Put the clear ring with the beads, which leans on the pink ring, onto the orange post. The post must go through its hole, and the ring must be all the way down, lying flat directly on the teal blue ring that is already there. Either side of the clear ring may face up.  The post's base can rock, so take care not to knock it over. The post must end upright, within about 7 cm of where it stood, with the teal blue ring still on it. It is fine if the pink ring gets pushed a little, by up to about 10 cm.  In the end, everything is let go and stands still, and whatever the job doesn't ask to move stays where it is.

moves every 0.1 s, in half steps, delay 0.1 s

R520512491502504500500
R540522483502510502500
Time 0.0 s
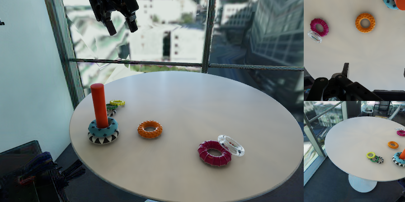C528 R476524384531595509426518565088e373444294

R564536473504516503500
R581544466506520503500
R585546467506520501500
R585548467506520501500
R585548469506522501500
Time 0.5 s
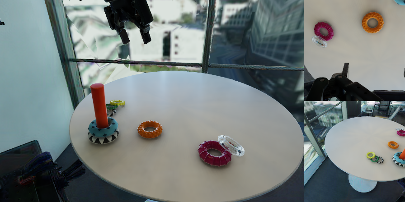C528 R485530380530595508431515571088e378443297

R585546469504522503500
R587544469504522503500
R590544472504522501500
R592542474506522501500
R592544474506522501500
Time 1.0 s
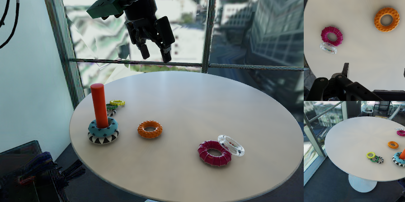C528 R499539373529595508440512579088e387442303

R592546474506522503500
R592546476506522503500
R591550478506522503500
R593552480506522503500
R591552482506522503500
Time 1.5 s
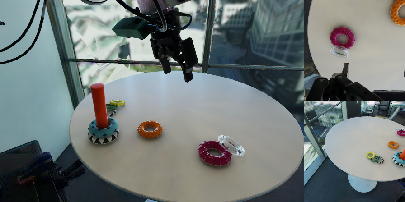C528 R514550366529596507450509586088e400444309

R591554482506524503500
R591556482508524503500
R591558482508524501500
R588560483508522501500
R588564483506522501500
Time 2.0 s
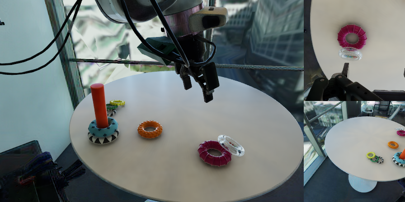C528 R526560362528596506461506592088e412447314

R586564485506522503500
R584568487506524503500
R583570489506524501500
R581572490506524501500
R574570493506518501500
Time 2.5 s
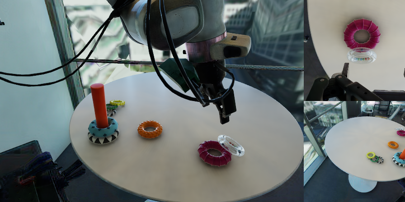C528 R539574357526596505474502596088e426455319

R566564496504512501500
R555554498504508499500
R547542500504506499500
R540532503
R534518504
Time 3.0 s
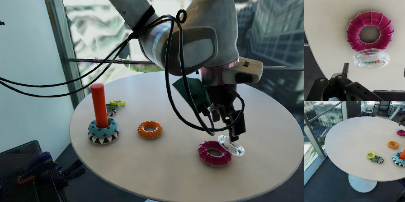C528 R547586356526596504479501598088e436462323

R530514505
R525512507
R523514506
R521516506
R522516504
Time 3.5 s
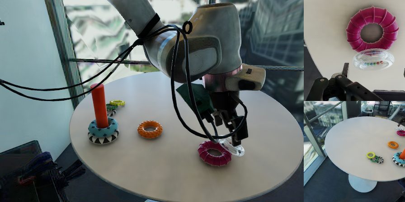C528 R549590356526596504480501598088e439465324

R522514504
R520508504
R520502504
R517498505
R515496505
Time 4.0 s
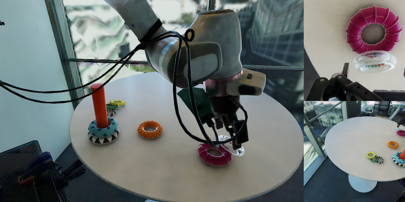C528 R550593356526596504480501598088e440466324

R515498505
R514498502
R512498502
R508500499
R504500501
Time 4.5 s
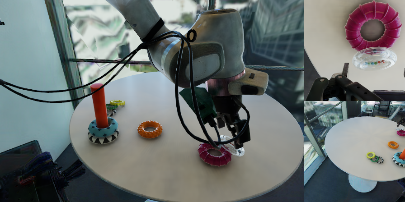C528 R551592356527596505481500598088e441467324

hold
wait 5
R503512505496498501500
R507526507494498501500
R509536508492496501500
R511540508492496501500
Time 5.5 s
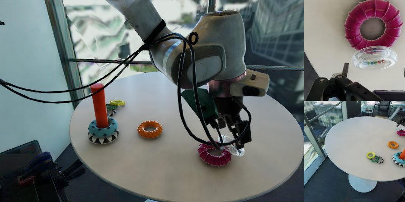C528 R552594357526596506480500598088e442468324

R513540504492496499500
R514534501492498499500
R514522499492498497500
R515518497494498497500
R515516497495498495500
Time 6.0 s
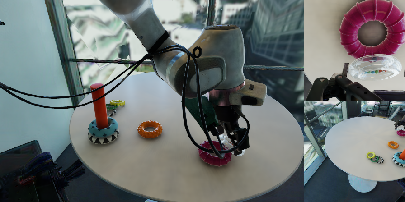C528 R553600358525597505479501598088e445472326

R513516496495498495500
R511514496494498497500
R511514496494498497500
R513514496494498497500
R511512496494500497500
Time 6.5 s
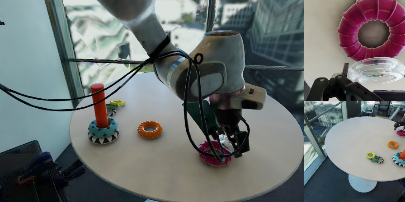C528 R554603358525597505479501598088e447474327

R511508496494500497500
R509504496495500495500
R509500496495500495460
R507500495494500497460
R505500495494500497460
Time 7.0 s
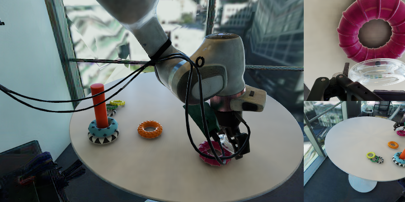C528 R554604358525597504479501598087e448475327

R505500497496500497460
R502500498498500498460
R502500500498502498460
hold
hold
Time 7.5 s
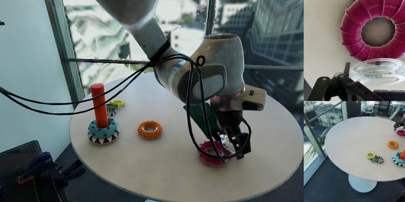C528 R555604358526596502478503598084e448476328

hold
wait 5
R496474499
R494446499
R479404502501502496490
R462368505501504494490
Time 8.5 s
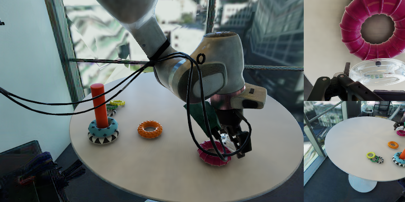C528 R556603358527596502479504598084e447475328

R428352507502508490490
R397350508502512490490
R400394500501510494490
R384408501503510492490
R374414500504510489490
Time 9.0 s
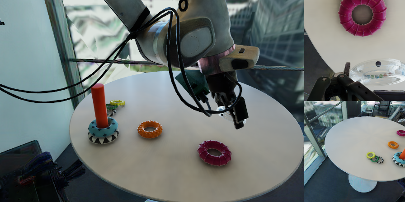C528 R551579362537593501484505599084e432461327

R357414503505512485490
R340412510507514485490
R367436506508510491490
R377450504509508494490
R388460500507508493490
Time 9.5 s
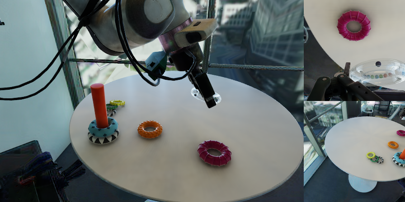C528 R534565365547588499492506599084e415450321

R388464500505508493490
R407472499505506495490
R403472499503506494490
R399470498501508494490
R388468502501510492490
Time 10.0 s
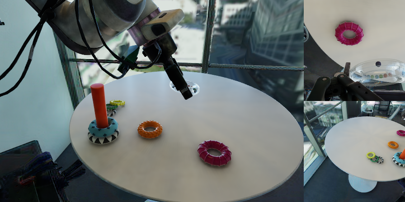C528 R518559367553585500496502600084e404445311

R406472501501508494490
R405474499499508494490
R401476496499508492490
R391476499500508490490
R409480496499506492490
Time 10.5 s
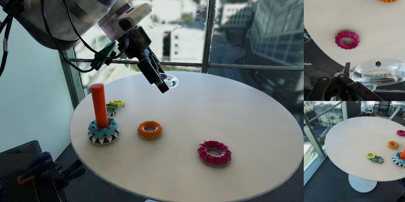C528 R504556371557582499502501600084e396443303

R407480495498508489490
R406482493498508489490
R395484497498508487490
R414486493498506489490
R412486492498508487490
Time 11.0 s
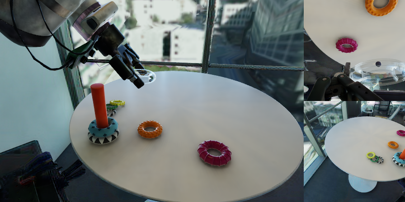C528 R488553374562578497506499600084e388443297

R410488490498508487490
R399490494499510486490
R418492491498506487490
R421494488497506491490
R428496485497504495490
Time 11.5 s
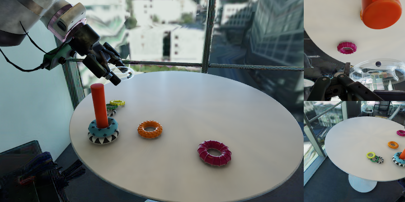C528 R474552377567574496510497599084e381443292

R430498485496504497490
R433498486496504497490
R442500483494504499490
R457500480494504499490
R463502479496504499490
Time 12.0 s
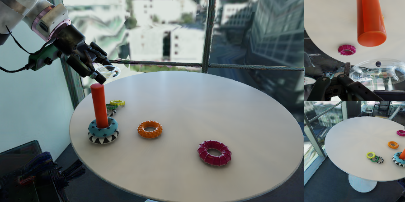C528 R464552379569572495511496599084e378444289

R467502480
R465502479
R465502479494504501490
R465502479494502501490
R465502479
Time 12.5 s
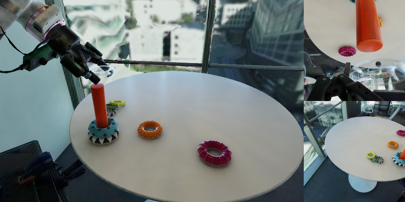C528 R460552379569572495511496599084e377444288

R471502479
R478502478
R484500477
R486500475496504501490
R486500475496504501490
R486500475
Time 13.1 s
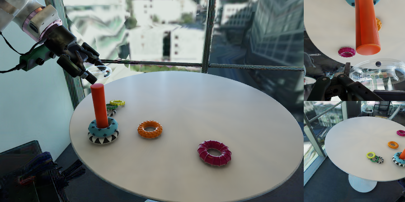C528 R458552380569572495511496599084e377444288

R487500479
R490498486
R495498493
hold
hold
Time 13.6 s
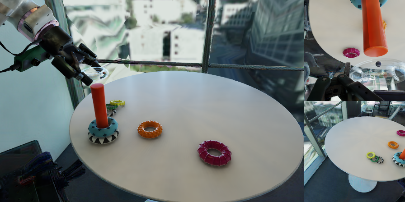C528 R456552377569572493513498599084e375445285

hold
hold
hold
hold
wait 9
R502500502
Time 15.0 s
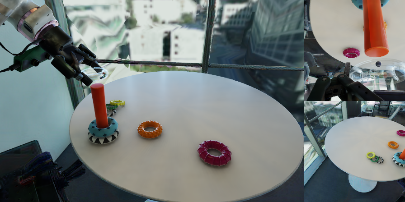C528 R456553377569572493512499599084e375445285

R502498502
R504514503
R506528503502500500490
R506538503
R506542503506500501490
R506542503
R506540503
R504540501
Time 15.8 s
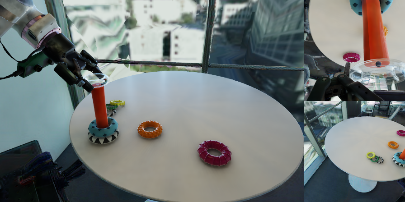C528 R456558377568573492513499599084e377444290

R504542501
R502550500
R500560500
R498578500
R498594500
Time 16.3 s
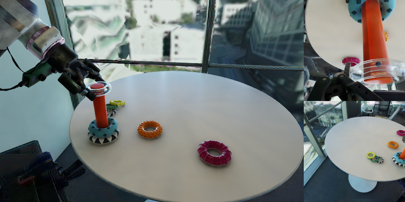C528 R457565377568573492513498599084e380443296

R496584499
R496586501
R497578506
R498574510
R498560510
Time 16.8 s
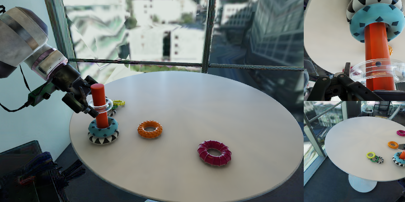C528 R456580376569572492513498599084e388443309

R499552508
R499544508
R499538506
R497534506
R497530506
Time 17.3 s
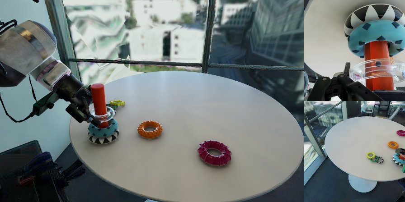C528 R456588377569572492513499599084e394444318

R497528504
R497526504
R497526504
R497522504
R497516504
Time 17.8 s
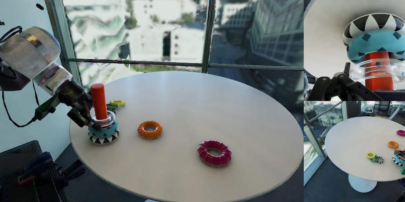C528 R456592377568572492513498599084e396445322

R498510502
R498506502
R498504502
R496502499
R494504499
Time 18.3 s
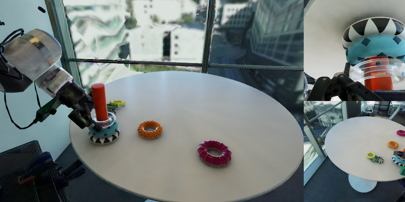C528 R456593377569572493513498599084e398446323

R494504497
R492504497
R492504497
R492504497
R492502497
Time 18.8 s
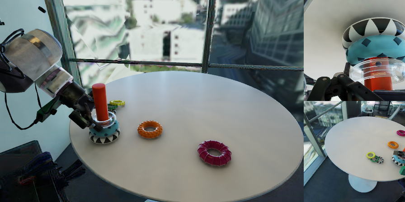C528 R457593378569572494512497599084e398446323

R492502497
R492502497
R492502497500500500514
R492502497
R492502497
R495502495
R503498496
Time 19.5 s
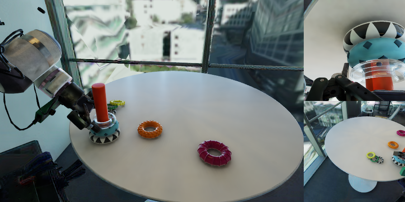C528 R455594378568573494512496599089e398446323

R505496497
R505496497
R505496497
R505496497
R505496497
R505496497
R496484499
R488470500
R467446502
R448422505
R438396507
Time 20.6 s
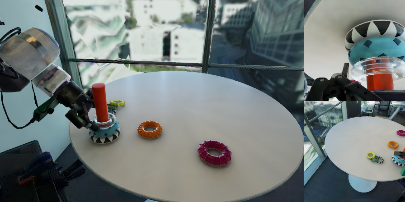C528 R454592377568573493513497599089e395445320

R436376505
R454384498
R469398494
R481434491
R488462490
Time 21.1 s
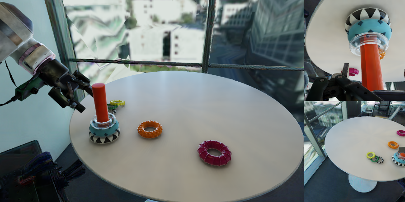C528 R446574379569572494512496599089e382443304

R489484492
R491492496
R490496500
R491494503
R493494503
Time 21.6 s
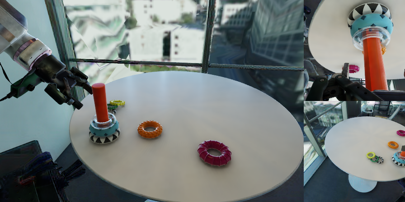C528 R445572378569572494512496599089e379443299

R495492503
R497494504
R499496504
hold
hold
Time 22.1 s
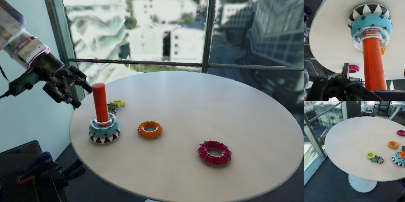C528 R445571378569572494512497599089e379443298

hold
hold
hold
hold
hold
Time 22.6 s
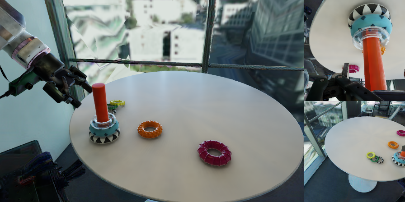C528 R445571378569572494512497599089e379443298

hold
hold
hold
hold
hold
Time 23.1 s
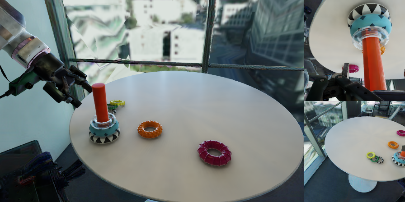C528 R445571378569572494512497599089e379443298

hold
hold
hold
hold
hold
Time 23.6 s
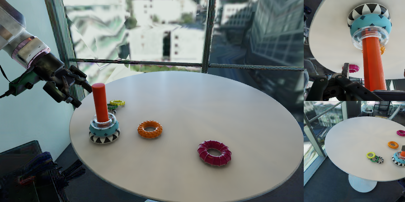C528 R445571378569572494512497599089e379443298

done
